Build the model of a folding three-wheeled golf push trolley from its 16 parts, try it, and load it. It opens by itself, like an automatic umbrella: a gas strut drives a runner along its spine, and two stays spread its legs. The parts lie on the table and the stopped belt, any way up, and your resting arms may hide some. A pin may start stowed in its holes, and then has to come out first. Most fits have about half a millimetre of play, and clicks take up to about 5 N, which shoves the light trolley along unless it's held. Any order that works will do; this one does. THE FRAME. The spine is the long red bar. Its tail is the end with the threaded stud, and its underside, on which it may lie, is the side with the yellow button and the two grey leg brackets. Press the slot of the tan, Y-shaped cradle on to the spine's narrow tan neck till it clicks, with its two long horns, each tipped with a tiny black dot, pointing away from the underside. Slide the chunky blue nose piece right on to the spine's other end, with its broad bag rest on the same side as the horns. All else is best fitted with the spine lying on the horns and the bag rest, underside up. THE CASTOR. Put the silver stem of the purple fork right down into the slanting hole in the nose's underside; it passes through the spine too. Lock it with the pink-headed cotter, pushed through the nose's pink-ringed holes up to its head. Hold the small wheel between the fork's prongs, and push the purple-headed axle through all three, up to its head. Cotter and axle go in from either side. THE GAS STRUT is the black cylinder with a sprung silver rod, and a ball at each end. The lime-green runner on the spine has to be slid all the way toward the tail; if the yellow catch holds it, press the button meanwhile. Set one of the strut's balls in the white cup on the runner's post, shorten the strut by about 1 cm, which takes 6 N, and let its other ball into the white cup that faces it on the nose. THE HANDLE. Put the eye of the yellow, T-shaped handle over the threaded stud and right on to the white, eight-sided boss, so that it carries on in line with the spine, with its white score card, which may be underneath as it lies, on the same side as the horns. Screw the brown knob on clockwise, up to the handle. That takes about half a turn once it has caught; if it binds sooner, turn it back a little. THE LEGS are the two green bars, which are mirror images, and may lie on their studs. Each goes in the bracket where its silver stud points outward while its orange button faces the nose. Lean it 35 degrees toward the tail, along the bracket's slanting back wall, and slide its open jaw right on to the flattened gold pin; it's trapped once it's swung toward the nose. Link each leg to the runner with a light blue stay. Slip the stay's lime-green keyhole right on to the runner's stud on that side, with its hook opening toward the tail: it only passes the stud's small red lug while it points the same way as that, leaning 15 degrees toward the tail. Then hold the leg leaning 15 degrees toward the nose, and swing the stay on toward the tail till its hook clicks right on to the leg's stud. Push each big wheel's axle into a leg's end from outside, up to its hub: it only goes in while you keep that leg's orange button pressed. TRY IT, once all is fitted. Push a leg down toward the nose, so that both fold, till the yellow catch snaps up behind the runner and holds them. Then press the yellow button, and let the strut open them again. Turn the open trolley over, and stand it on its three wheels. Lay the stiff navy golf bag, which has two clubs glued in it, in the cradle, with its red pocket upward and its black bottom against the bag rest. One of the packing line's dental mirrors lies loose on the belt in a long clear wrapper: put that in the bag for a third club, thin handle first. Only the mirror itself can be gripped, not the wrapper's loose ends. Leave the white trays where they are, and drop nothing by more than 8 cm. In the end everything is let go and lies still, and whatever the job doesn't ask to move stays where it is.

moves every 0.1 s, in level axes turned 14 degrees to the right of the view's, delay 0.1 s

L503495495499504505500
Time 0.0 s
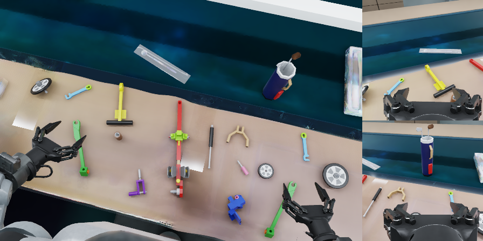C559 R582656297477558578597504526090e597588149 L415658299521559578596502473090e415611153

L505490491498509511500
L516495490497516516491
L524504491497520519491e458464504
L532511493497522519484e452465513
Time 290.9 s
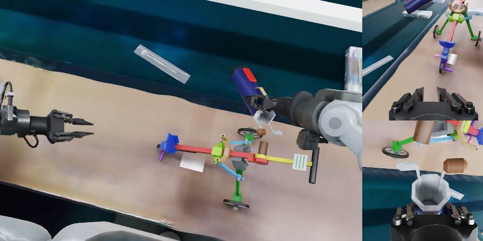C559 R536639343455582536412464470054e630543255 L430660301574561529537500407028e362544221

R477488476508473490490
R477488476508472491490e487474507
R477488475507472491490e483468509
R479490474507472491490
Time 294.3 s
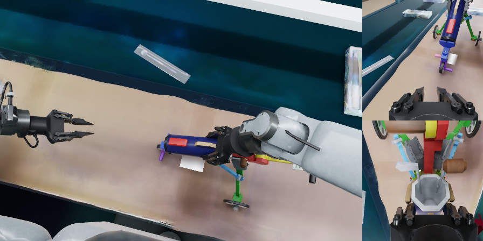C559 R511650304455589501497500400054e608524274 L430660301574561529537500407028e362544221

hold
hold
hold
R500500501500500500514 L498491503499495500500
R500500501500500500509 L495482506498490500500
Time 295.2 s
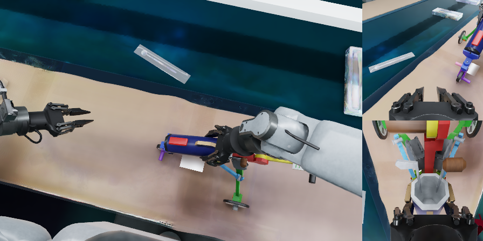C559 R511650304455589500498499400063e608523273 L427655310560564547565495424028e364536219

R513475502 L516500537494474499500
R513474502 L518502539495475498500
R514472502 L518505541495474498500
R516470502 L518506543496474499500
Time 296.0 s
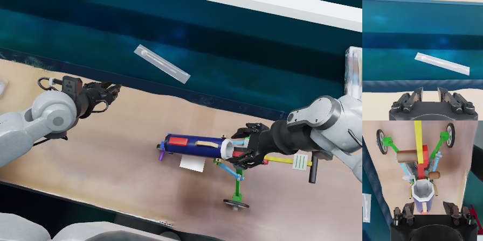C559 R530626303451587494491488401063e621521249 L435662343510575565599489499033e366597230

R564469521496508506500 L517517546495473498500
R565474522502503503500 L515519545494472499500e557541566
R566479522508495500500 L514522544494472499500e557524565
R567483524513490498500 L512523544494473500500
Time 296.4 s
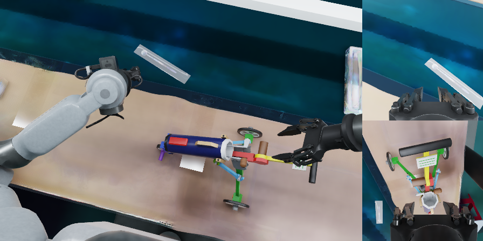C559 R556615309446584493487483402063e629527235 L440669361485580558591488540033e388622254

R565487524517486496500 L510527542493472500500
R563490524519483494500e503503488 L507527542493472501500
R558492523520482494500e502503490 L496526544494472504500
R557495521520482493500 L497529541494472503500
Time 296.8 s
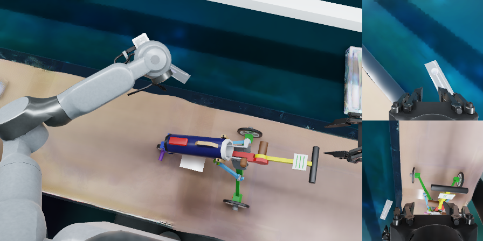C559 R581611318453588502511509401063e631530230 L446681377466585540567492574033e406613282

R551497519514487495500 L494531531494475502500
R546499518509492497500 L491530523495477501500
R536502513504497499500 L488525515497484500500e542488517
R526503508 L488519508498491500500e526489511
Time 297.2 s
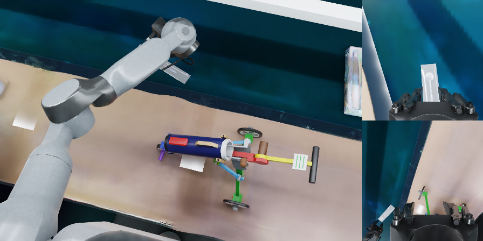C559 R601609325458590511530525408063e633533228 L446693388455587521540499592033e430609296

R513502504 L488508504499496502500
R504501501 L497502501
L502499502
L502499502
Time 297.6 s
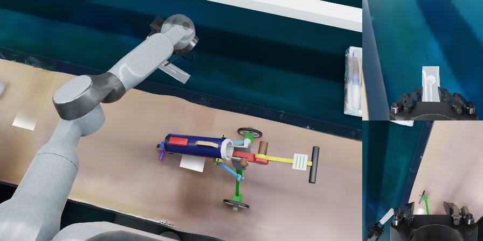C559 R607610327458590511530525408063e633534230 L442696389453587516535501594033e435607298

L503499501
L502499501
hold
hold
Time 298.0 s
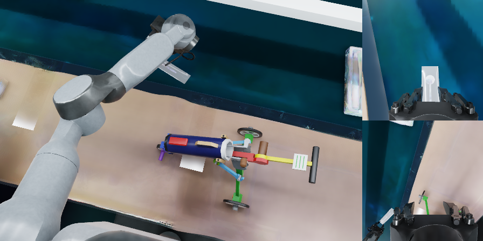C559 R606610327458590511529525408063e633534230 L443696390453587517535501594033e436607298

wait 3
L495509502
L489518504
L485522502
L485522501500500501500
L492513499500500501478
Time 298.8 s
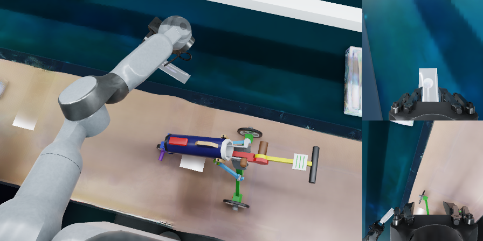C559 R606610327458590511529525408063e633534230 L439702392454587518536500593033e439607299

L496505497499499501478
L500501499500500500485
L500500500500500500491
L498500499500500500491
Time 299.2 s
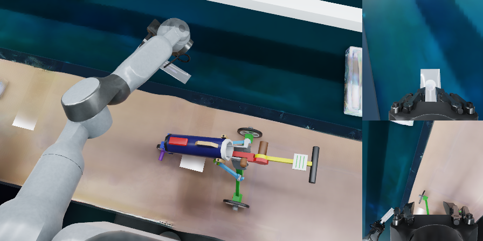C559 R606610327458590511529525408063e633534230 L438704392453587518536500593022e440608298

L498501499500500500490
L499490500
L499480500
L503471501501503498490
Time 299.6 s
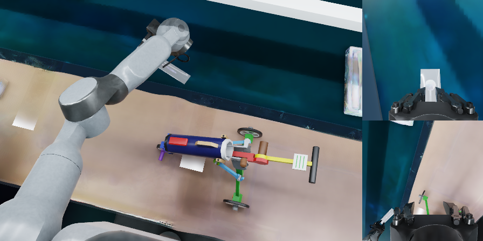C559 R606610327458590511529525408063e633534230 L438702391453587517535501593022e437608298

L507467499502506496490
L518462494504515490490
L528459489506523485490e428494478
L535456483509525484490e431492473
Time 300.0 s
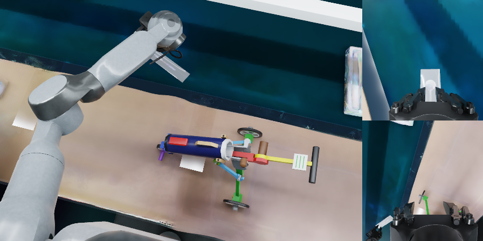C559 R606610327458590511529525408063e633534230 L441689389465590525548494588022e419606294

L540455480510526486490
L547456476511526486490
L546456475513525487490
L547457472514525488490
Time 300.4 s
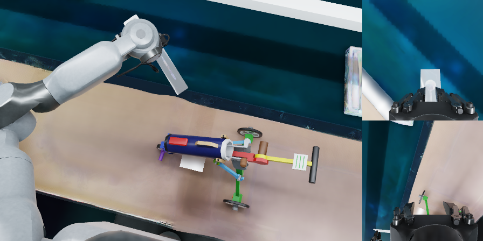C559 R606610327458590511530525408063e633534230 L457671382496589546571470563022e396604282

L548458470515525489490
L549459469516525491490
L549461468516524492490
L550462466516524494490
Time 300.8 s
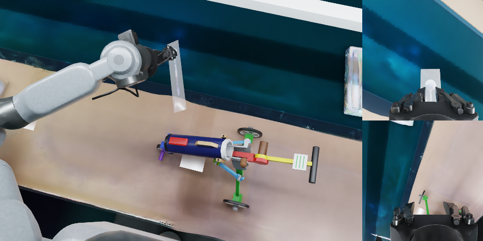C559 R606610327458590511530525408063e633534230 L477654372528575560582449526022e384602271

L549464466517523495490e491507481
L552466465518524496490e495510485
L552468464517524497490
L550469466517523498490
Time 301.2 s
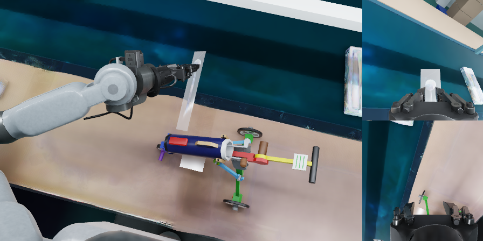C559 R606610327458590511530525408063e633534230 L498639359554556563580442483021e380604265

L551472465518523500490
L552474464517524502490
L554473463517525502490e513505515
L552475465517524503490e517502521
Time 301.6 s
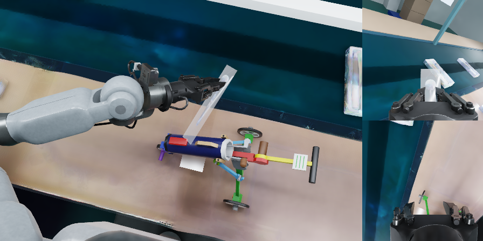C559 R606610327458590511530525408063e633534230 L519628345574541553567453443021e382604268

L552478465515524505490
L552479465515524506490
L551481467515524507490
L550485466514525508490e530471542
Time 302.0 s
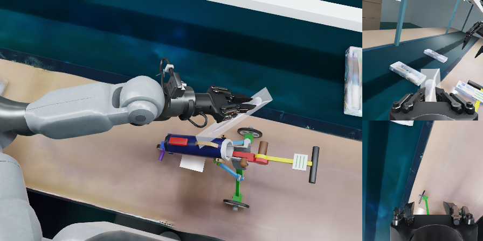C559 R606610327458590511530525408063e633534230 L541619331587537533544474414021e391602279

L549486467513525509490e535462545
L546491468512524511490
L546493467511524511490
L540499469507516508490
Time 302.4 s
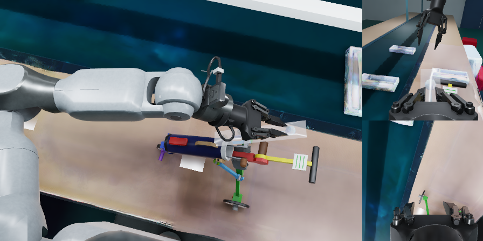C559 R606610327458590511530525408063e633534230 L561614315589546507511495401021e406590295

L534504472504507504490e533477519
L514510479501503502490e511481509
L496512488
L492509496
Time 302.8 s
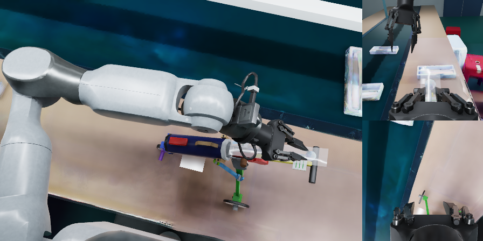C559 R606610327458590511530525408063e633534230 L571616305586550500500500400021e417581303

L497503497e497494500
Le499493501
hold
hold
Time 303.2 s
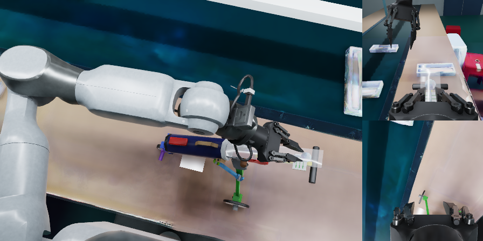C559 R606610327458590511530525408063e633534230 L570618304586551500500500400021e416580302

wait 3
L492505500
L485511501501499500490
L481515501
L481516498e481485494
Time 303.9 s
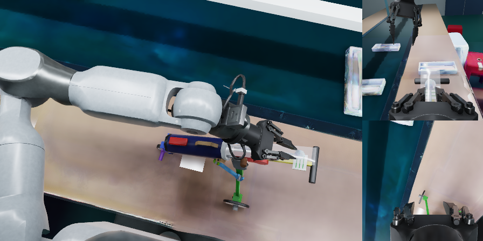C559 R606610327458590511530525408063e633534230 L566620305586551501501501400021e411580301

L479515498500500499490e479482493
L477515500
L477515498500500499490
L478513498499500498490
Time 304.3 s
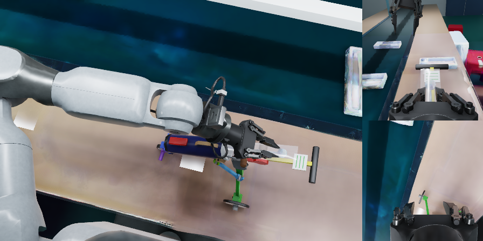C559 R606610327458590511530525408063e633534230 L557626306587549502502502400021e403577297

L477515497499501498490
L477514498
L476515498499500498490
L478513498
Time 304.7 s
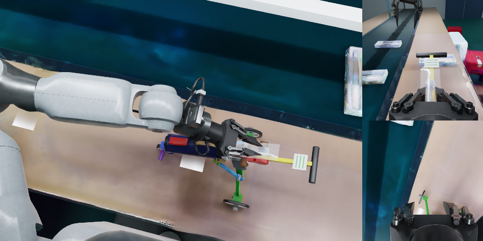C559 R606610327458590511530525408063e633534230 L548631306589546502501501400021e394578291

L486510498
L489507498500500499490
L488508497
L487509498499500499490
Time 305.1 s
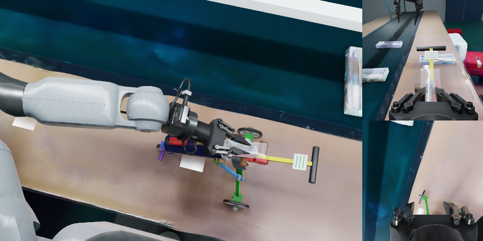C559 R606610327458590511530525408063e633534230 L542634306589545502502501400021e389579286

L491506498
L491507499
L493506499
L496503499
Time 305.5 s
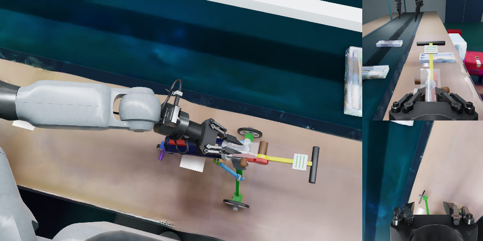C559 R606610327458590511530525408063e633534230 L538637305590544502502501400021e385580283

L497503499
L496503499
L495504499
L495504499e496506494
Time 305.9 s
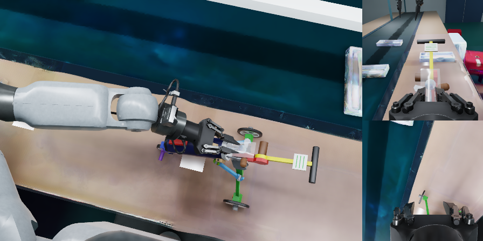C559 R606610327458590511530525408063e633534230 L536637305590544502502501400021e384580282

L495504499500501499490e496506494
L497502499
hold
hold
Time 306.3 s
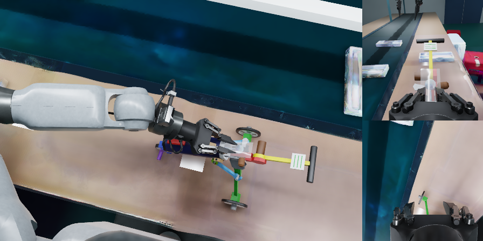C559 R606610327458590511530525408063e633534230 L535638305590543501501501400021e383581280

hold
L500501500500500500514
L500501500500500500510
L500501500500500500506
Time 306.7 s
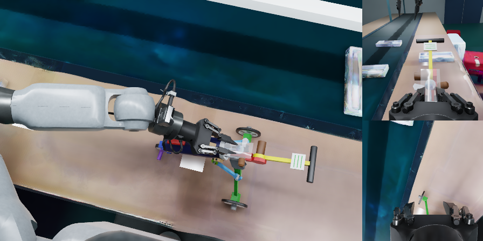C559 R606610327458590511530525408063e633534230 L535638305590543501501501400027e383581280

hold
hold
hold
L492494500
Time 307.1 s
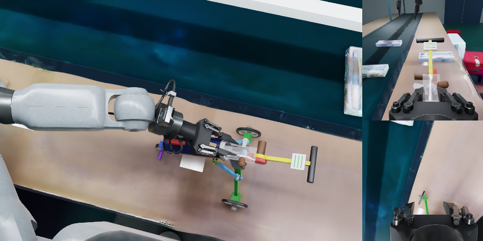C559 R606610327458590511530525408063e633534230 L535639305590543501501501400030e382581280

L484488500
L480484501
L480482500
L481474500
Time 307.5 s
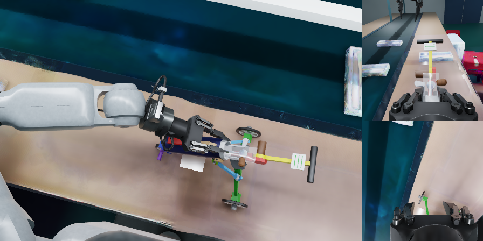C559 R606610327458590511530525408063e633534230 L528635305590543501501500400030e378579275

L483467500
L480465500e484493478
L476467500e483495474
L482483501
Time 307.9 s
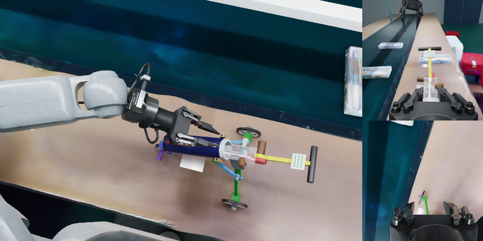C559 R606610327458590511530525408063e633534230 L519623305590543501501500400030e372575267

L492497500
L496503498
L496504498
L496504499
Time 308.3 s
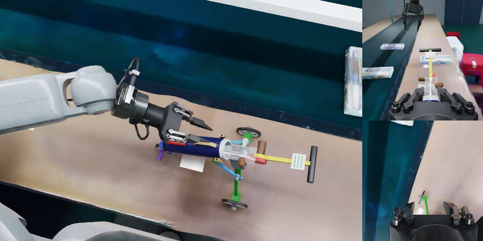C559 R606610327458590511530525408063e633534230 L515621305590543501501501400030e369574262

L496504499
L496503500
L496503500
L498502500
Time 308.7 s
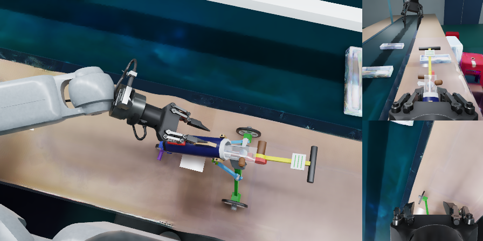C559 R606610327458590511530525408063e633534230 L514622305590543501501501400030e369574261

hold
hold
hold
hold
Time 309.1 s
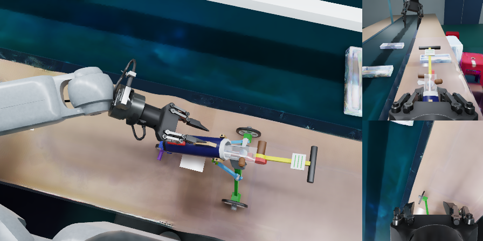C559 R606610327458590511530525408063e633534230 L513623305590543501501501400030e368574261

hold
hold
hold
hold
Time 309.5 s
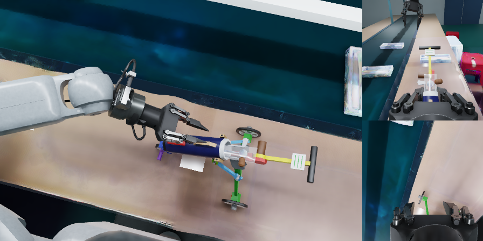C559 R606610327458590511530525408063e633534230 L513623305590543501501501400030e368574261

hold
hold
hold
hold
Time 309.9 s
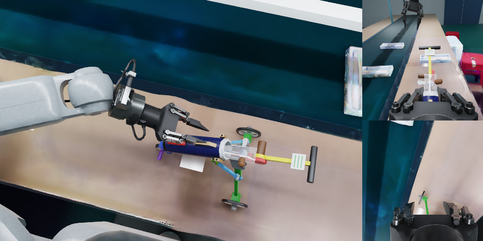C559 R606610327458590511530525408063e633534230 L513623305590543501501501400030e368574261

done
